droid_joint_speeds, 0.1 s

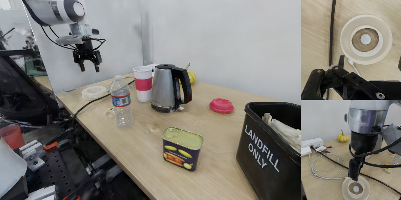R joints 40 12 2 -130 -2 143 14, 400 358 134, 1 -2 -100, -49 87 -2, 89. Camera 133 -412 336, 59 68 -45, 74 -67 -3

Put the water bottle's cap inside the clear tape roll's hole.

[-0.04, 0.00, 0.04, 0.01, -0.02, 0.00, 0.01, 0.00]
